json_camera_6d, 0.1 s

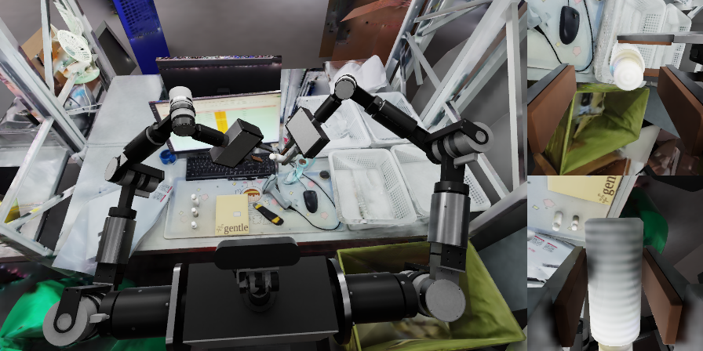R 66 -56 946, -54 63 56, 37 77 -51, 26. L 2 -66 895, 66 18 73, 65 -61 -45, 45. Camera 1172, 0 -56 -83
{"right": {"position": [0.066, -0.056, 0.946], "rotation": [0.754, 0.074, 0.652, 0.368, 0.775, -0.514], "gripper": 0.026}, "left": {"position": [0.002, -0.066, 0.895], "rotation": [-0.367, -0.771, 0.521, 0.652, -0.612, -0.448], "gripper": 0.045}}

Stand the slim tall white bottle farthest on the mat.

{"right": {"position": [0.063, -0.056, 0.942], "rotation": [0.749, 0.076, 0.658, 0.371, 0.775, -0.512], "gripper": 0.000}, "left": {"position": [0.005, -0.066, 0.891], "rotation": [-0.368, -0.773, 0.517, 0.646, -0.612, -0.456], "gripper": 0.045}}
